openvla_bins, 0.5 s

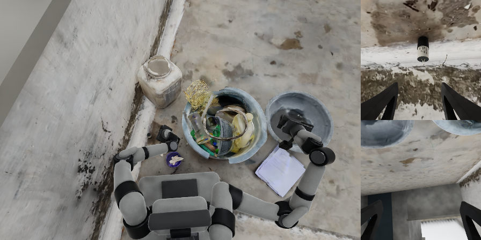R 516 2 941, 19 -47 86, -93 -36 1, 89. L -138 95 1309, -52 10 85, -36 87 -32, 51. Camera 1404, -1 -36 -93

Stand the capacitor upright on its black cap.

128 128 128 128 128 128 254 127 128 128 129 129 130 148
